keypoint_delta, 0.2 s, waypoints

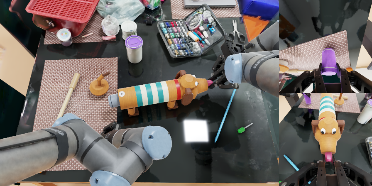R 232 778 457, -57 82 -10, -18 0 98, 20. L -159 797 247, -61 76 22, -34 0 -94, 42. Camera 854, -2 88 48, 100 2 0

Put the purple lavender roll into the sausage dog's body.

R500500500496500520503500480 L500498500514499538487499463
